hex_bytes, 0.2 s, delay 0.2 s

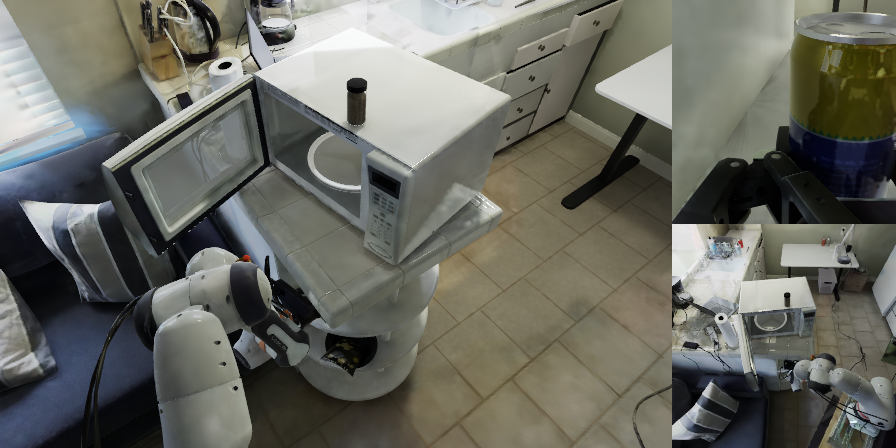R -19 1111 708, 67 20 72, 73 -1 -68, 58. Camera 864, 0 75 66, 100 1 0

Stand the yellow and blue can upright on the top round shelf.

7F98027FF7FF7F9807CDF
